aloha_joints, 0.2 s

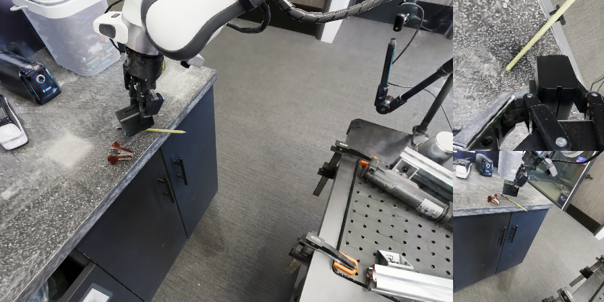R joints -22 60 37 -73 -24 138 -55, 798 81 97, 19 23 -95, -90 43 -8, 39. Camera 400 382 535, 30 -54 -79, -87 -49 0
[-0.392, 1.046, 0.639, -1.279, -0.418, 2.400, -0.963, 0.47]

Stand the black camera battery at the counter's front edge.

[-0.446, 1.124, 0.699, -1.157, -0.403, 2.310, -1.214, 0.00]
